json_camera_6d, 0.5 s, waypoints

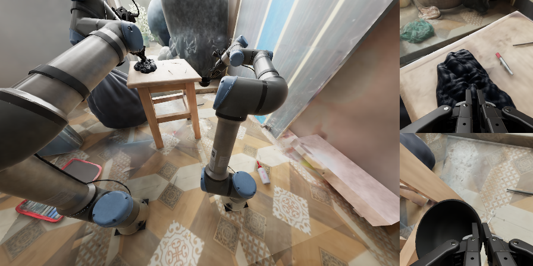R 70 -427 877, -58 33 74, 68 -30 67, 8. L -322 -429 634, 14 0 99, 97 22 -14, 9. Camera 747, 5 -69 -72
{"right": {"position": [0.070, -0.427, 0.877], "rotation": [-0.443, -0.895, 0.052, 0.680, -0.298, 0.670], "gripper": 0.008}, "left": {"position": [-0.322, -0.429, 0.634], "rotation": [0.215, -0.976, -0.028, 0.966, 0.217, -0.137], "gripper": 0.009}}

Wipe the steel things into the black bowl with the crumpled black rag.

{"right": {"position": [0.003, -0.486, 0.846], "rotation": [-0.454, -0.890, 0.042, 0.676, -0.314, 0.667], "gripper": 0.000}, "left": {"position": [-0.306, -0.461, 0.667], "rotation": [0.174, -0.985, -0.023, 0.979, 0.175, -0.103], "gripper": 0.000}}
